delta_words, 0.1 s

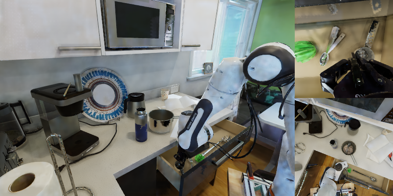R 208 673 657, 1 100 1, -87 1 -49, 6. Camera 551, 0 36 93, 100 0 0

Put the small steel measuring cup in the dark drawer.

R left 5 down 10 away 9 tipaway 0 close 4
